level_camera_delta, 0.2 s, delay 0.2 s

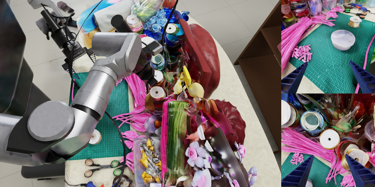R 17 669 404, 33 90 28, 64 0 -77, 78. L -274 806 510, 55 49 -68, -78 -1 -63, 102. Camera 886, -2 90 44, 100 2 0

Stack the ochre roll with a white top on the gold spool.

R511497507499500501499 L500500500500500500501
